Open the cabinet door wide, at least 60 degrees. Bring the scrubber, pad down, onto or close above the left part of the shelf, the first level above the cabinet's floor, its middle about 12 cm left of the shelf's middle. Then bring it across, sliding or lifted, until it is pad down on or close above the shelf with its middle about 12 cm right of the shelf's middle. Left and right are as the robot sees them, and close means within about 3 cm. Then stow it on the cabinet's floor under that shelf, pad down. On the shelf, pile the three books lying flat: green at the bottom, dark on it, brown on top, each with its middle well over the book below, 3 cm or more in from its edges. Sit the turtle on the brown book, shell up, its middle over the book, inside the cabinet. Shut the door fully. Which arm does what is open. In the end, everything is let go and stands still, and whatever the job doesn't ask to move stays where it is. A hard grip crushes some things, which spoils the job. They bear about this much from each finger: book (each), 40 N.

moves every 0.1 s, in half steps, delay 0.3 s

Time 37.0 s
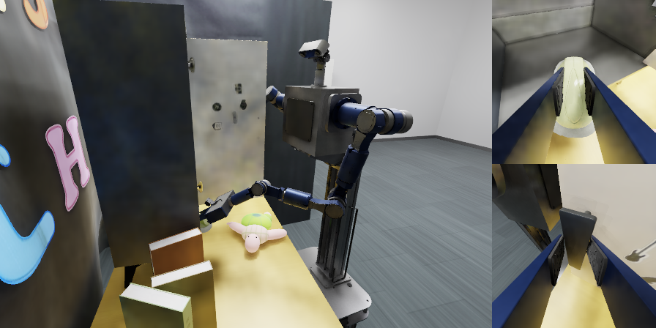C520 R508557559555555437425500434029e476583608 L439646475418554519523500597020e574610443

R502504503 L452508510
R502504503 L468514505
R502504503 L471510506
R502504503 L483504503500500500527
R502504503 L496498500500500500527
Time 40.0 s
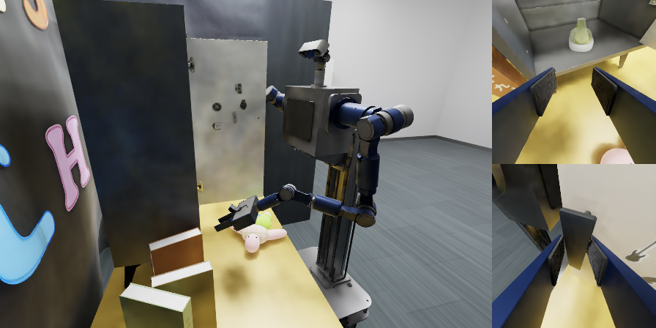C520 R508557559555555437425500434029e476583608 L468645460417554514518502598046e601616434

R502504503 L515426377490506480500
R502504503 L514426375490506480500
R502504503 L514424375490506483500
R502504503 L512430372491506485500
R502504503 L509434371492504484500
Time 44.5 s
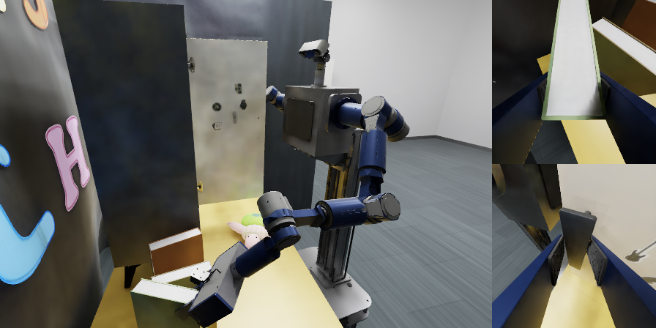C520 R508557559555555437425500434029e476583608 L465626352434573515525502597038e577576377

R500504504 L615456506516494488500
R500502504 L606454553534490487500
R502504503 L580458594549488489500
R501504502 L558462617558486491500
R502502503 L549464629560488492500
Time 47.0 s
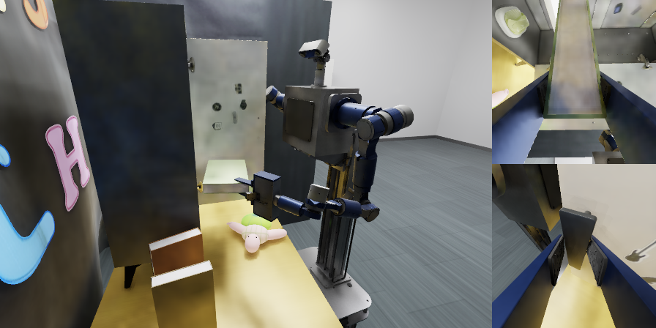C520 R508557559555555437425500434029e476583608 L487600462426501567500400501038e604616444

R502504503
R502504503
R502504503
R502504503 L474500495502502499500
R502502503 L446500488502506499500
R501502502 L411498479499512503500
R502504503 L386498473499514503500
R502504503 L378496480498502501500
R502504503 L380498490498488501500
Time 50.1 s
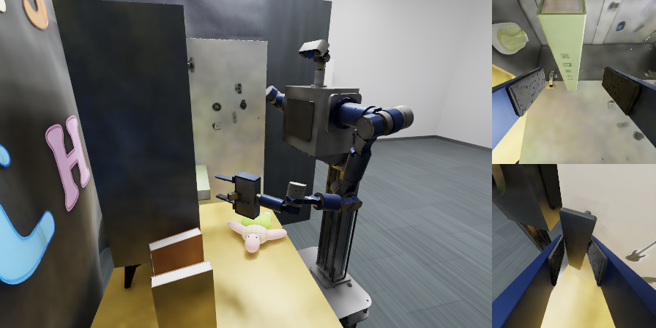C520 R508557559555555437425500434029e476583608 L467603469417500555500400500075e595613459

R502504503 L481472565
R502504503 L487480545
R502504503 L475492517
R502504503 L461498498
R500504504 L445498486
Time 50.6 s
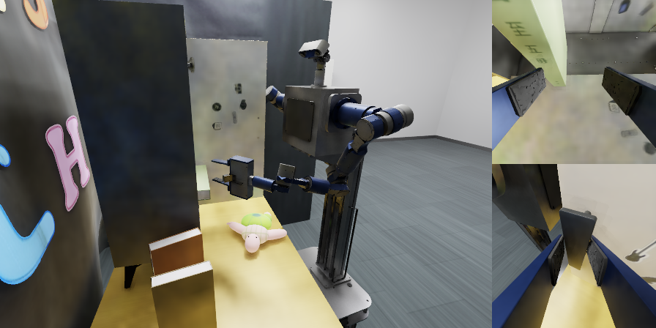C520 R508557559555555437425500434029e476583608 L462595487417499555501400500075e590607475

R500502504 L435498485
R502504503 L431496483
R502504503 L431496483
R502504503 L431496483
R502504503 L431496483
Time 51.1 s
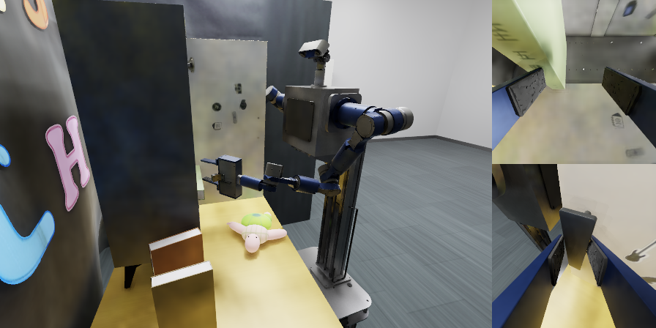C520 R508557559555555437425500434029e476583608 L449594488417499555500400499075e580605472

R502504503 L442496486
R502504503 L454496490
R502504503 L475498494
R500504504 L493498497
R500504504
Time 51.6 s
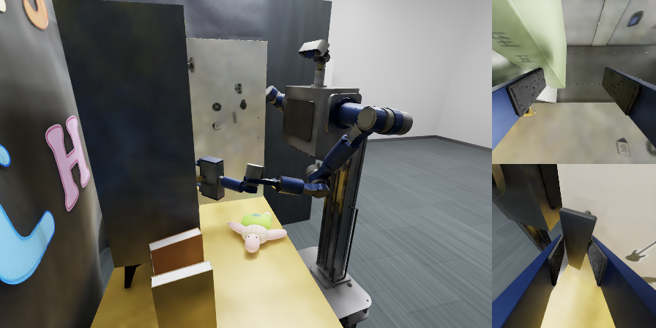C520 R508557559555555437425500434029e476583608 L433594484417500555500400499075e566602463

R502504503
R502502503
R502504503
R502504503
R502504503
R502504503 L526500505
R502504503 L554500512
R500504504 L591510497498508497500
R500504504 L618514479496516493500
R502504503 L614526441482512490500
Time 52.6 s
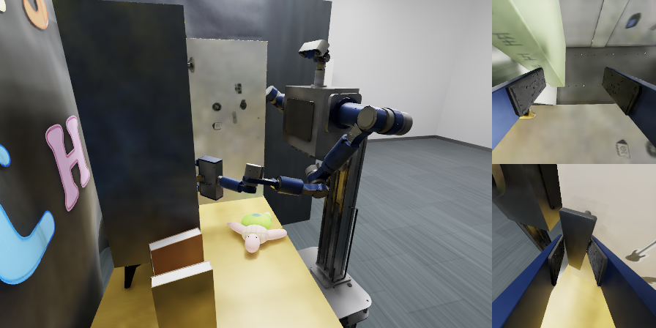C520 R508557559555555437425500434029e476583608 L434594484416499555501400500075e567603462

R502504503 L602532413469508488500
R502504503 L578534388457500486500
R502504503 L558536375447492485500
R502504503 L551536367442490486500
R502502503 L551536367442490486500
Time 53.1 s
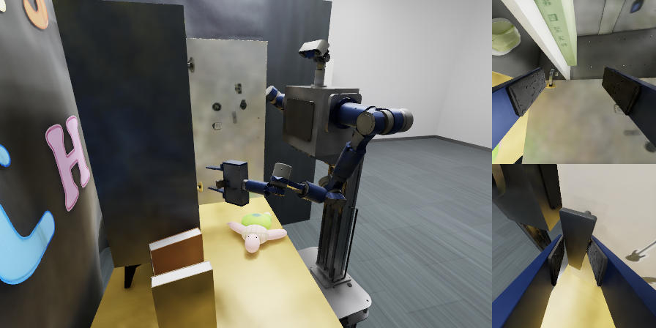C520 R508557559555555437425500434029e476583608 L461599470422515561493402516075e580611455

R502504503 L553534366442490486500e506502436
R500504504 L553534366442488486500e509500441
R500504504 L550534365442488486500
R502504503 L550536365442490486500
R502502503 L526548372438488493495
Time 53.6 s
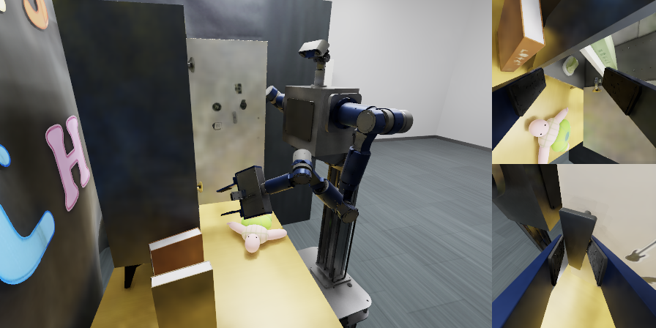C520 R508557559555555437425500434029e476583608 L476609436422552535477424561075e584613437

R502504503 L505558380433488498495
R502504503 L489566399434488500491
R502504503 L474568410437488503493
R502504503 L477554439454494504494
R502504503 L487536459469496502500
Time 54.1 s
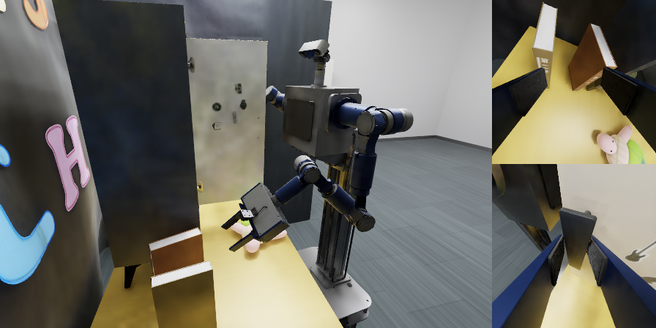C520 R508557559555555437425500434029e476583608 L482621402425565490464471589070e593614427

R500504504 L493516481484498500500
R500502504 L498504497
R502504503
R502504503
R502504503
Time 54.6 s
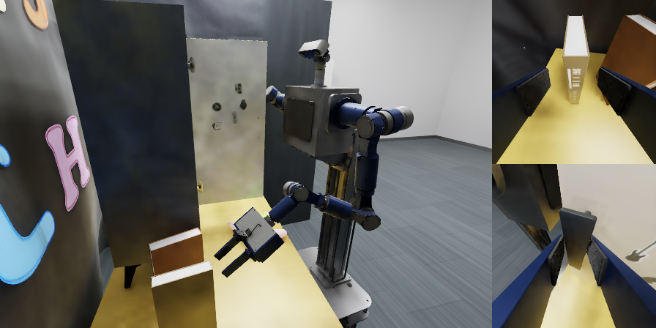C520 R508557559555555437425500434029e476583608 L478631389425557467460500591062e599616431

R502504503
R502504503
R502502503
R502502503 L484514493
R502504503 L468528486
R502504503 L456536482
R500504504 L448540480
R500504504 L452536482
R502504503 L460530484
R502504503 L479514492501500502494
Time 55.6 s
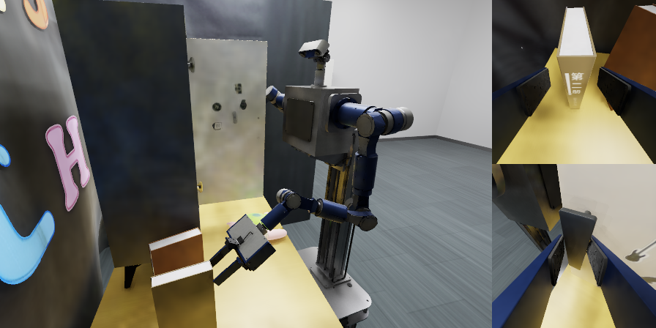C520 R508557559555555437425500434029e476583608 L472636387425557467460501592062e596615430

R502504503 L495502499500500500494
R502502503 L500500500500500500488
R502502503 L500500500500500500488
R502504503 L500500500500500500488
R502504503 L500500500500500500488
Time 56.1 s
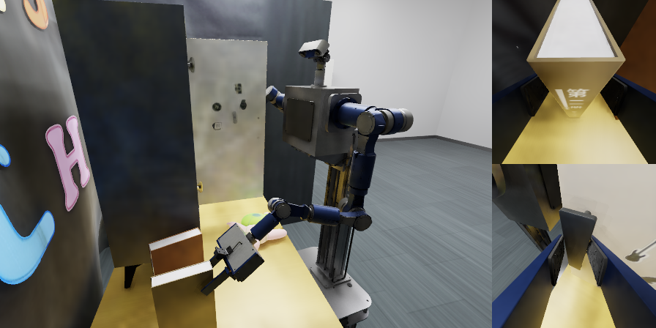C520 R508557559555555437425500434029e476583608 L464642384425557467460500592058e590614428

R501504502 L500500500500500500488
R502504503 L500500500500500500488
R500504504 L500500500500500500488
R500504504 L500500500500500500494
R502502503 L500500500500500500494
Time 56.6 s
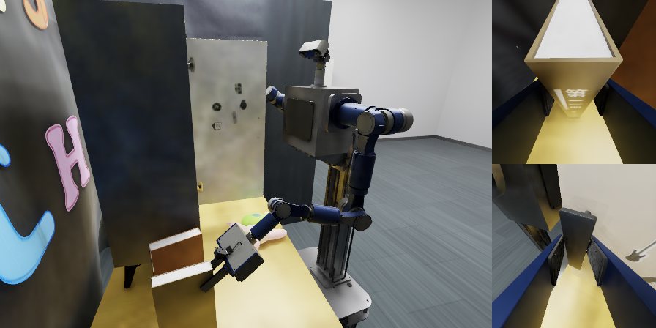C520 R508557559555555437425500434029e476583608 L464642384425557467460500592036e590614428

R502504503 L507482503500500500494
R502504503 L514464508500502500504
R502504503 L552468532496506500500
R502504503 L587480555491510501500
R502504503 L609492570487516501500
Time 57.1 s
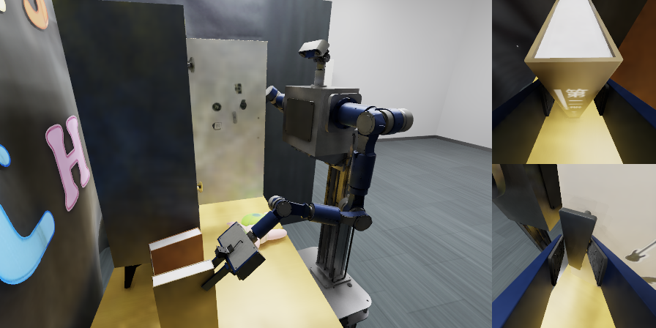C520 R508557559555555437425500434029e476583608 L465641384425558467459499591036e591614428

R500504504 L617488575483522503500
R502502503 L617480575474532504500
R502504503 L610468571466540509500
R502504503 L597460565461546512500
R502504503 L587458560456550512500
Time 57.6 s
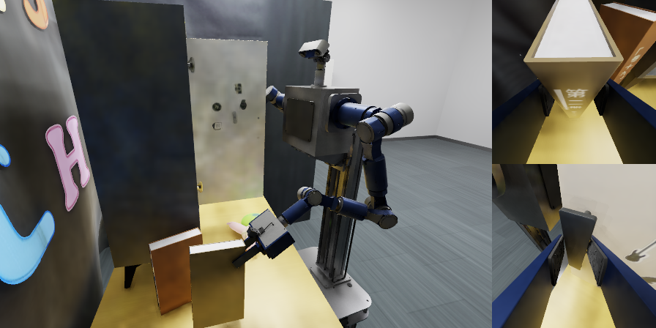C520 R508557559555555437425500434029e476583608 L489633400419552472474511596036e619614433

R500504504 L582454558454552513500
R502504503 L582456558457552514500
R502502503 L575454560455550515500
R502502503 L570454563455550515500
R502504503 L549452571456550520500
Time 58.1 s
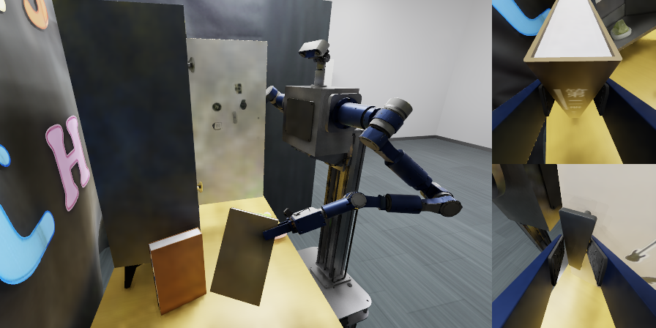C520 R508557559555555437425500434029e476583608 L513621416406534494512547587036e657596423

R502504503 L531450579458550523500
R502504503 L497446588460546531500
R500504504 L471444596462544534500e456538461
R500504504 L448442604463544539500
R502504503 L435442609463544543500
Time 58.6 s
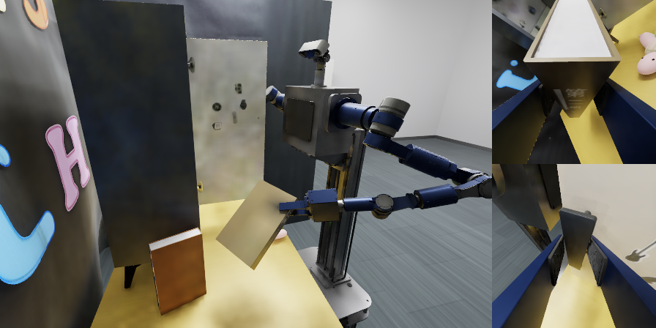C520 R508557559555555437425500434029e476583608 L526610432405522524532578554036e670577415

R502502503 L433442603466540541500
R502502503 L436444596469538537500
R502504503 L453458570477528528500
R501504502 L468470545485518521500
R502504503 L485486521492508510500
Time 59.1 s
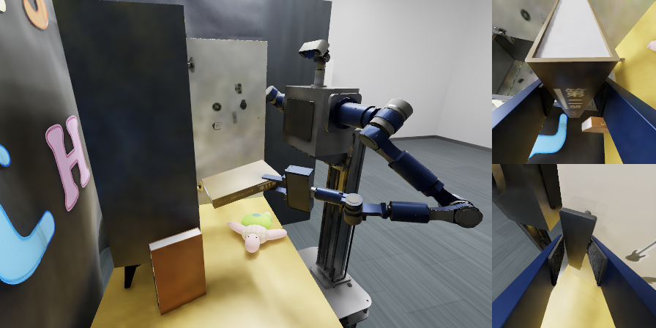C520 R508557559555555437425500434029e476583608 L511594462419503558511599511036e646592399

R502504503 L494494506
R500504504
R502502503
R502504503
R502504503
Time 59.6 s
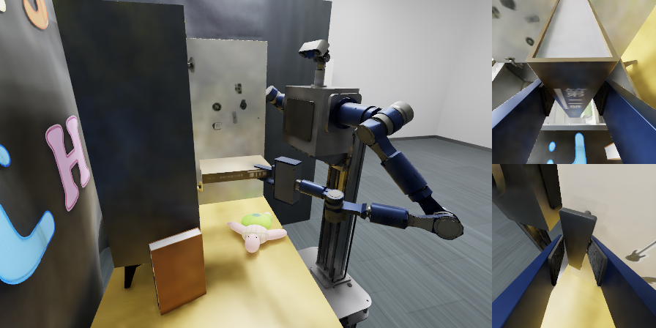C520 R508557559555555437425500434029e476583608 L506589471425500567500600500036e629596391

R502504503
R502504503
R500502504 L477502504
R500502504 L455502511501498502500
R502504503 L422502518501496502500
R502504503 L400504527500494500500
R502504503 L388500527498494501500
R502504503 L388500527499494503500
R502502503 L391498516
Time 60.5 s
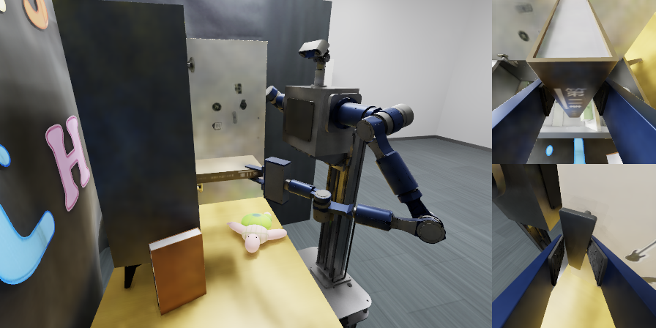C520 R508557559555555437425500434029e476583608 L494591474424500565501600501036e617599391

R502504503 L397496508
R502504503 L401496494
R501502502 L403496486
R501504502 L406494479500502500500
R502504503 L408494478500504500500
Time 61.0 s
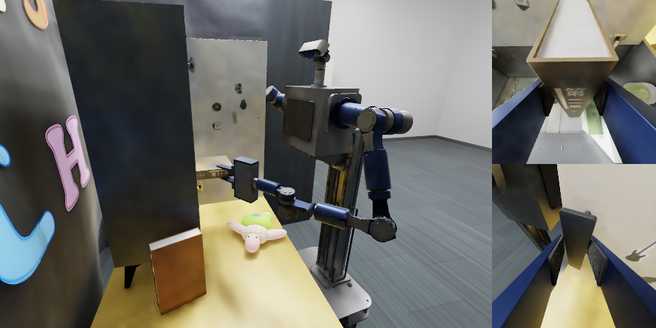C520 R508557559555555437425500434029e476583608 L466592478422500563500600500036e590602396

R500504504 L429498482
R500504504 L450502490
R502504503 L469512495
R502504503 L482518497
R502504503 L493512500500502500538
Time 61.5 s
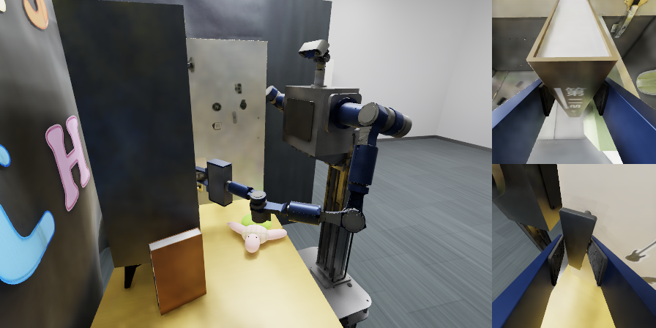C520 R508557559555555437425500434029e476583608 L444593473423501564500600499036e573600403

R502504503 L498502501500502500538
R502504503 L500498500500500500518
R500504504
R500504504
R502504503
